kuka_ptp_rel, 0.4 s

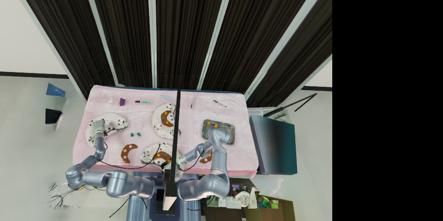R joints 78 -88 -14 -91 -129 39 -56, 197 1 49, 41 15 -90, -79 54 -28, 92, tips -27 70 138, -35 151 139, -40 79 98, -50 82 79, -68 78 74. L joints -7 -82 -47 -87 35 39 59, 428 467 104, 21 -17 -96, 93 35 15, 88, tips -8 69 136, 4 148 141, 15 78 86, 28 81 72, 46 79 68. Camera -146 24 1382, 51 0 -86, 4 -100 3

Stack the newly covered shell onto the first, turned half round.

R: PTP_REL {A1 -0.46, A2 -0.40, A3 0.10, A4 0.24, A5 0.18, A6 -0.26, A7 -0.52}
R: GRIP(75.5)
R: SET_thumb({thumb_x 0.5, thumb_y 3.9, thumb_z -1.8})
R: SET_index({index_x -0.5, index_y -4.0, index_z 0.7})
L: GRIP(94.2)
